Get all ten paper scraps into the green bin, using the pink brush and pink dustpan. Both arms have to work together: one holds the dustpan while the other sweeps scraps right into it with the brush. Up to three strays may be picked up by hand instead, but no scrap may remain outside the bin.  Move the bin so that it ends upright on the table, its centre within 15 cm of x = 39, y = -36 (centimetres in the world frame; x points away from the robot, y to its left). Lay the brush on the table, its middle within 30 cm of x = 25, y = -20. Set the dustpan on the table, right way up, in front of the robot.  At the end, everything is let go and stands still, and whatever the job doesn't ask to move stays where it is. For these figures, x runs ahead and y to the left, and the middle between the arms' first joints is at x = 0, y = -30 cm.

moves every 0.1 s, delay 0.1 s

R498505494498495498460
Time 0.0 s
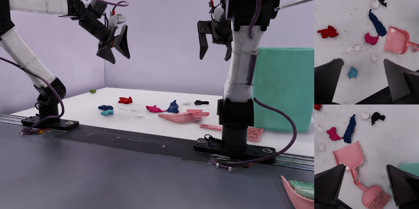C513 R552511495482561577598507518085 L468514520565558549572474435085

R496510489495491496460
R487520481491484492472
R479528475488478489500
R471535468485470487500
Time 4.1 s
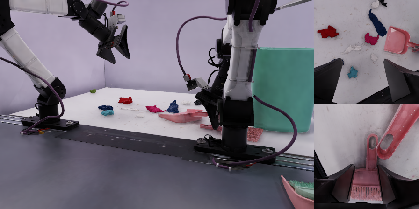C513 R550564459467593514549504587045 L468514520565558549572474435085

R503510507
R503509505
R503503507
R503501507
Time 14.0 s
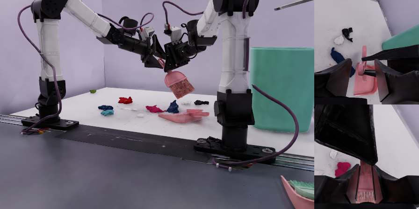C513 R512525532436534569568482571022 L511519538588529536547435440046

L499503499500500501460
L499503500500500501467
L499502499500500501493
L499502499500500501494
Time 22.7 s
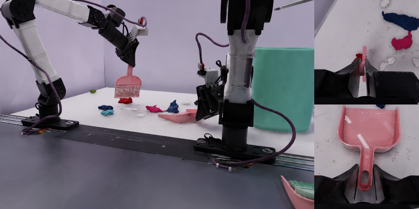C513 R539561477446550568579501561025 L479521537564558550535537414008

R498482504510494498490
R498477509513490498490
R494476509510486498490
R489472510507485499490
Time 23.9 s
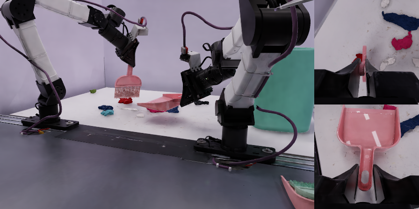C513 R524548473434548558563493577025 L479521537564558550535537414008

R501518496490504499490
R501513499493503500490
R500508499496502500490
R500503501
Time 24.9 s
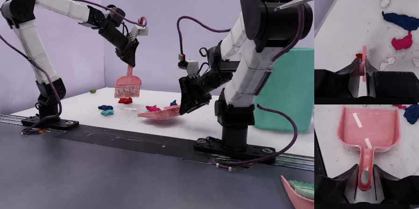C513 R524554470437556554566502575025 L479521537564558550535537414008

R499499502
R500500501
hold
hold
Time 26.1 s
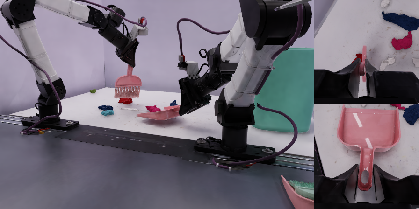C513 R524555471437555555566501575025 L479521537564558550535537414008

R500509501 L505520496502491498494
R500505502 L504531493501490498494
R500503501500500500490 L503535488500491500494
R500503500 L502531486499492500494
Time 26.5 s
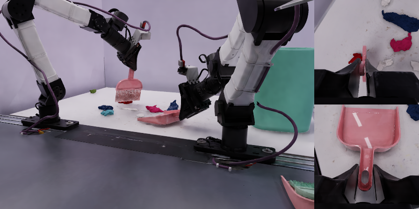C513 R524559471437556554566502575025 L480526534561557555540538416008

R500502499 L506520475500492499494
L509514464500493499494
R500502498 L512512452500494499494
R500502498 L511509449499494499494
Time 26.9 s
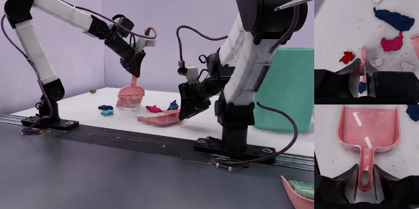C513 R524559471437556555566502575025 L484531527559558557542539418008

R500502498 L507508454499486499494
R500502498 L503510459499479500494
R500502498 L507509468497472500494
R500502498 L513507477495467499493
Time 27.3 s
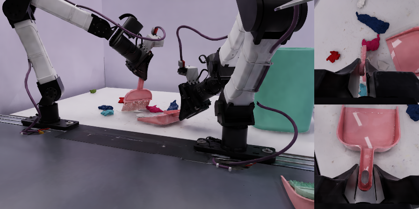C513 R524559471437556555566502575025 L492531509560556558544538418008

R500502498 L517503484493470497493
R500502498 L519501485492476495493
R500502498 L515500484491485494493
R500502498 L513500481491491493493
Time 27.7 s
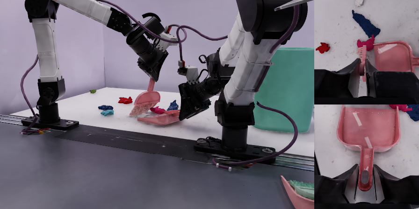C513 R524559471437556555566502575025 L503531501546558567564531429008

R500502498 L511499481490495493493
R500502498 L510500482489497493494
R500502498 L510500484488498492494
R500501498 L510501484488499492494
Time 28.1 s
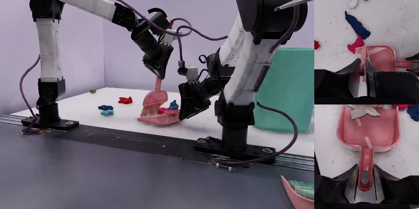C513 R524559471437556555566502575025 L508528496549559565569519431008

R500501498 L504497485489499495494
R500501498 L500490487491500498493
R500501498 L498472493494502500493
L496458499497504502494
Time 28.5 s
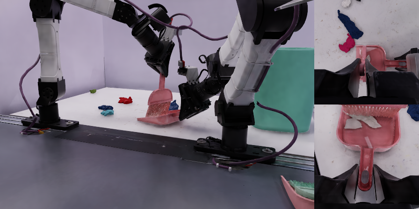C513 R524560471437556555566502575025 L511525493552561560571508430008

L486460522501506503494
L477470542505507505494
L462487562508507509494
L457493568509508510494
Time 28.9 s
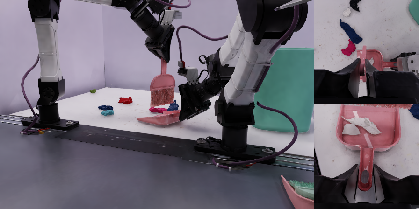C513 R524560470437556554566502575025 L510513499556560558569505428008

L460498561508508509494
L467499555508509508494
L476500541506507505494
L481501529505505504494
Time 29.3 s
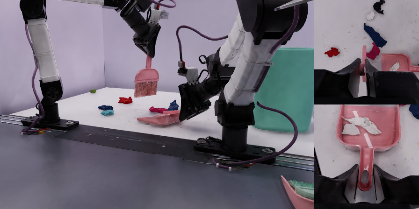C513 R524560470437557554566503575025 L497511519551561561568515428008

L490501514503505502494
L494500506503504501494
L497501502502504500494
L496501501502503500494
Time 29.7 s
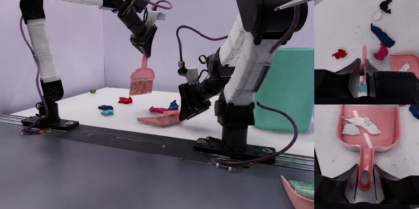C513 R524560470437557554566503575025 L494511524551561560566518427008

L496501501
L495501502
L496500502
L498498502
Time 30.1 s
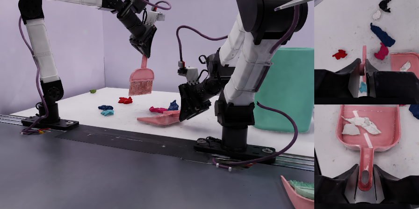C513 R524560470437557554566503575025 L494511524552561560564518426008

hold
hold
hold
hold
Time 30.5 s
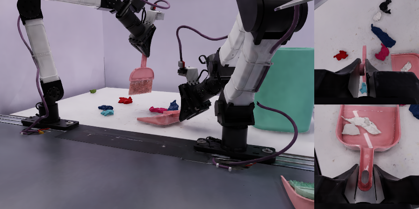C513 R524560470437557554566503575025 L494510525553560560564519425008

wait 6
R500497501502499500490 L497502505501501501493
R499494500503498500490 L495502511502502501493
R498487506508494501490 L487502524504504502493
R497480513512490501490 L482499534506505503493
R498478525512486502490 L475497545507506503494
R499474537514483502490 L472496551509506503494
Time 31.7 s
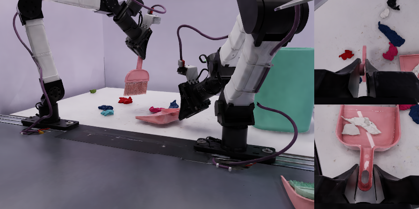C513 R523559470435554553563500578025 L488513533550561561563522426008

R505471545513483502490 L471498554509507504494
R509470545513483502490 L471500555510508504494
R520471532510491499490 L473502554510508504494
R529476518505498497490 L476507555510507504494
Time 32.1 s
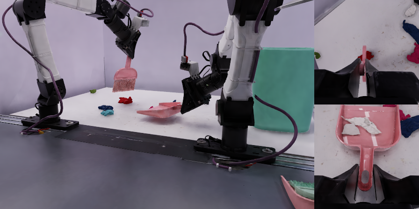C513 R526555482429552548554497584025 L474513551547559566563530429008

R530485494500507497490 L482517546507506504494
R527491478496513498490 L486524538504505504494
R518494467495515499490 L494521523502505503494
R513502462493517499490 L499514513501504502494
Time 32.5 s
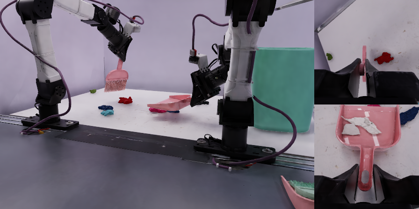C513 R535549483434552555560492580025 L464519564544558569562536430008

R508511464490517500490 L505506507501504500493
R506516468488516501490 L506503504501504499493
R504517478488512502490 L506503503500503499493
R504516486489509502490 L505504502
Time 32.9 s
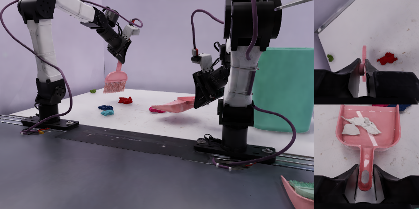C513 R537550473443554561570493571025 L463520566545557569560537429008

R503513493491506501490 L505504502
R502512496492504501490 L505504502
R502508498495502501490 L504504502
R501506498496501501490 L503502501
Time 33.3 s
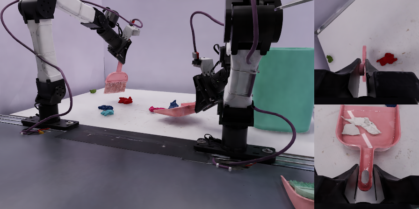C513 R537553471446558560574499568025 L464521566546558568560537429008

R501503499
hold
hold
hold
hold
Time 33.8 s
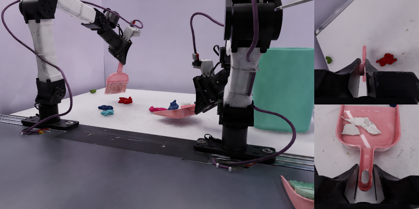C513 R537554471445559559574501567025 L464521567547558567559536428008

hold
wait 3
R500500502501500499490 L501501500501499500493
R500501503 L502503499502499499493
R501505503502500499490 L504511495503498499493
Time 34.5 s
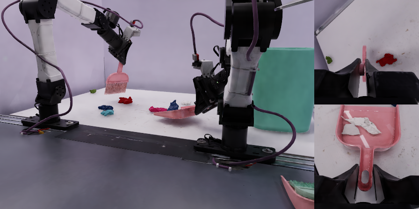C513 R537554470445560559574502567025 L464521567547558567559536428008

R501509504 L504520491502497499493
R501512503 L505525485501497500493
R501511502 L507521484501497499493
R501507503 L510513480502495498493
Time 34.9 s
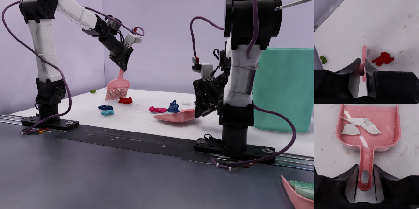C513 R537558470445560558574503567025 L466529564546558567558537427008

R501504504503500500490 L512511474500493499493
R501504502 L519509464499493499493
R500503502 L524505458498493499493
R499502501 L526503455498493498493
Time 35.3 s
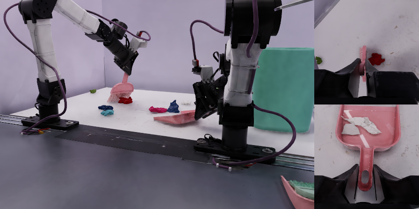C513 R537559470445560559574502567025 L473532556546557568557540428008

L526502454498493498493
L523504454497492499493
L521505455497492500493
L520506455497491501493
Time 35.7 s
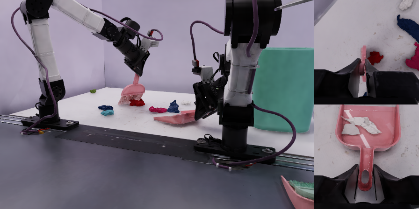C513 R537559470445559559574501567025 L486532542548555568557539428008

L521505457497491501493
L524504459497491501493
L525504459498492501493
L524504459498492502493
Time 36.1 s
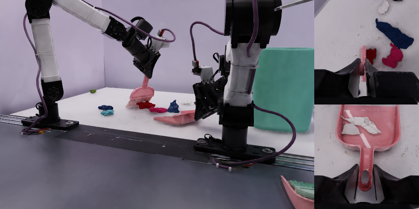C513 R537559470445559559574501567025 L497532528549555567557538427008

L524504459498492502493
L524503459498492502493
L524504459498493502493
L521503462495494500493
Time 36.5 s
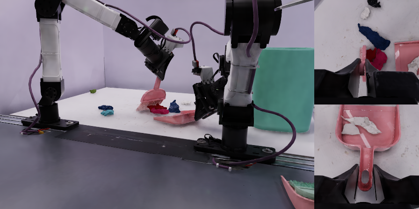C513 R537559470445559559574501567025 L509532514549556567557537427008

L518501466493494498493
L514499472491494496493
L512498475491494495493
L511499476489495495493
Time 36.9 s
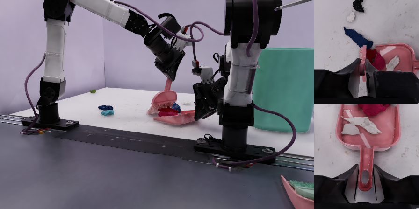C513 R537559470445559559574501567025 L519531503551557564559530425008

L511500476488497494493
L508499480485498493493
L504498483483498492493
L497489488486498496493
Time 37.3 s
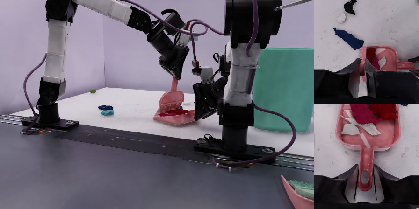C513 R537559470445559559574501567025 L523530498555559559562519424008

L490478492489498499493
L493459501494500500493
L497445510497503500493
L506449532502505501493
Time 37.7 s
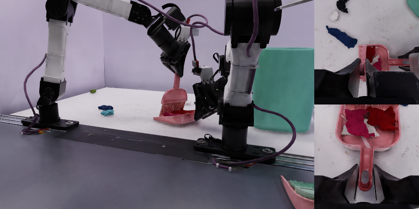C513 R537559470445559559574501568025 L525525496558562553561510422008

L511461552506507503493
L511482566509507508493
L512500569510508512493
L513506561509508513493
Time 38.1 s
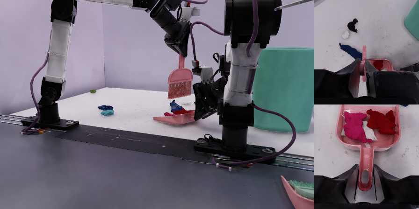C513 R537559470445559559574501568025 L530510512562557554559510420008

L512502553508508510493
L509495539506506507493
L505493530505504504493
L501495515503502504493
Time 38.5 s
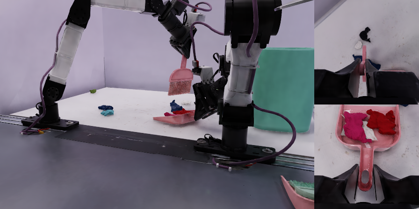C513 R537559470445559559574501568025 L534512529560558554555519419008

L498499506501502504493
L497500501500501503493
L496501501500500503493
L496501501
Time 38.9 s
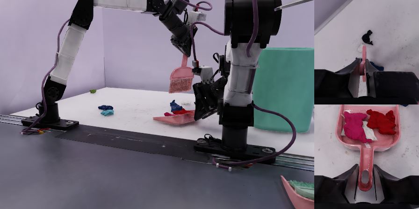C513 R537559470445559559574501568025 L535510532561558554552522418008

L495501502
L496501502
L497500502
L498500502
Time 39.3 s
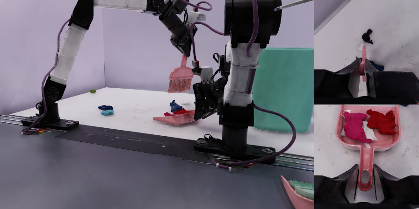C513 R537559470445559559574501568025 L535510532561559554552522417008

L498500502
L498500502
L499500502
L499500502
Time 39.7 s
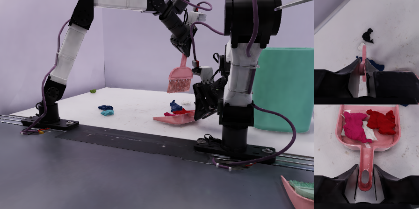C513 R537559470445559559574501568025 L534511532560559554552523417008

hold
hold
hold
hold
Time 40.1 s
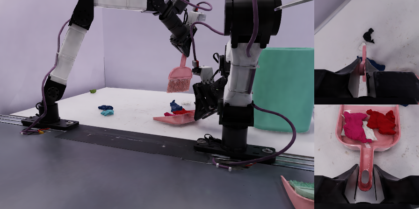C513 R537559470445559559574501568025 L534510532559559554552523418008

hold
R499498502504499502490
R498495504508497504490
R497492511512497507490
R497489518514496508490
R490479533513492507490 L501501501500501500493
R485472544511489507490 L502500502501502500493
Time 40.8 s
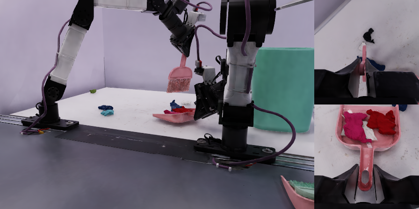C513 R537559472441552562573502568025 L534510532559559555552523418008

R485461547507491507490 L505502513502504502493
R487449547507493507490 L509504522504506503493
R499436532506503504490 L516506539506508504493
R508433515502510503490 L520508550507510504493
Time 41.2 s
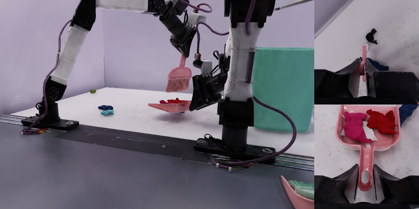C513 R534554482434548558568507573025 L534511536559559555551525418008

R517434494498516502490 L523509557508510503493
R525434484497520501490 L523511558508510503493
R533438478495523500490 L520513546507509502493
R535443475494523500490 L518514534506509501493
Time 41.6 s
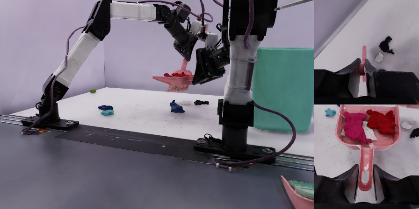C513 R538529485440542569576503565025 L538517557558558557546534418008

R537447474493521500490 L512510515503507500493
R538450474494519500490 L512500506502506498493
R540452475494518500490 L512490500502505496493
R538452476496515499490 L512486499502504495493
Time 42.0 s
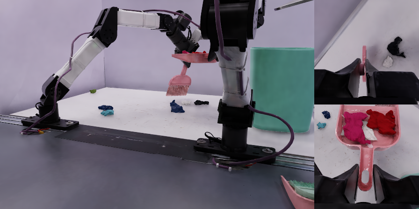C513 R549511480456542579588503548025 L539524564556561556542538417008

R537457475496512500490 L510488499501503495493
R538461475497511500490 L509491498501503496493
R538469472496511500490 L509492498501503496493
R537473470496511500490 L509492498501503496493
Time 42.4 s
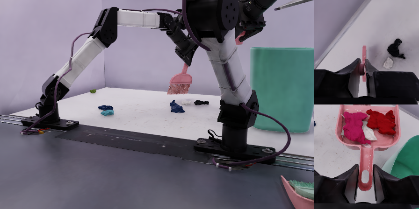C513 R567494473477545586597502525025 L540522564558559556541538417008

R534480467496512500490 L508493498501503497493
R532484465496514500490 L506494499500502497493
R529491464495517500490 L504497499
R527493464495520500490 L502500499
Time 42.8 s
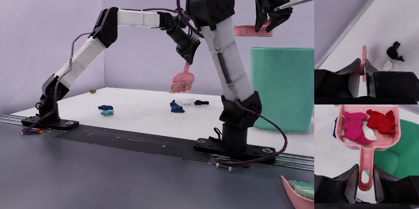C513 R584488464495550586600503504025 L542520564561557555541538417008

R523496465491525502490 L500502499
R523501465486531504490 L500502499
R517505473478531507490
R512507480474531510490
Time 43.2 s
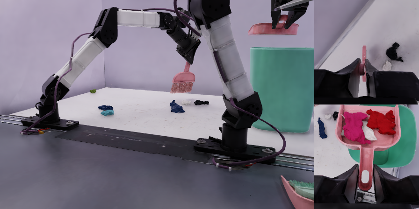C513 R591486455513555583598503483025 L542520564561557555540537416008

R508508492472528511490
R507511499472528513490
R506518504474530515490
R506520507476532514490
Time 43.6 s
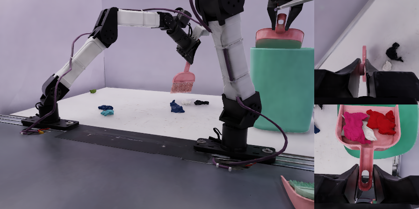C513 R591488455520574564593506463025 L542520564561557555540537416008

R504523508480533513490
R504522509483533511490
R505523507486532510490
R506525506487531510490
